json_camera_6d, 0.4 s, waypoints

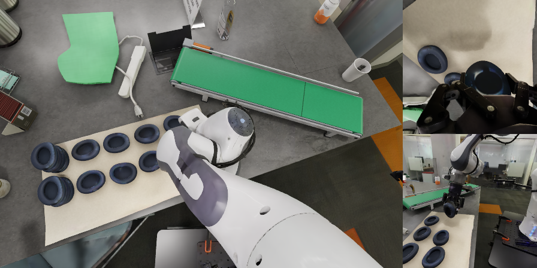R -79 61 723, -47 26 84, -12 93 -35, 78. Camera 818, 9 -32 -94
{"arm": {"position": [-0.079, 0.061, 0.723], "rotation": [0.875, 0.262, 0.406, -0.117, 0.930, -0.348], "gripper": 0.078}}

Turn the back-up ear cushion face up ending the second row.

{"arm": {"position": [-0.093, 0.055, 0.721], "rotation": [0.719, 0.083, 0.690, 0.181, 0.936, -0.301], "gripper": 0.039}}
